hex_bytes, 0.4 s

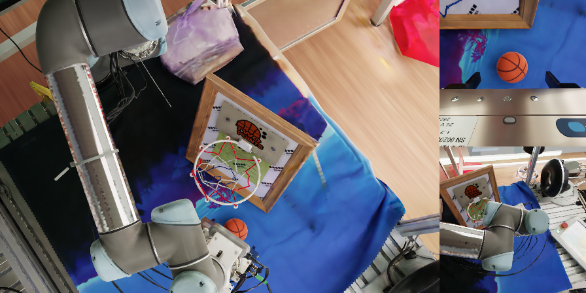R 26 1199 70, 21 93 31, 82 0 -57, 106. Camera 1274, 0 97 23, 100 0 0

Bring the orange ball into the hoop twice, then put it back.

8037FC9F6800800800001
